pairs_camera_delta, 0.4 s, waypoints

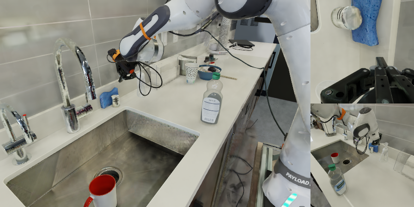R -178 -123 984, -43 61 66, -71 -69 17, 1. Camera 477, 0 -88 -48

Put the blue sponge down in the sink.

position x=-2 y=+7 z=+11 rotation rx=-0.2 ry=+0.0 rz=+0.2 grip=-1
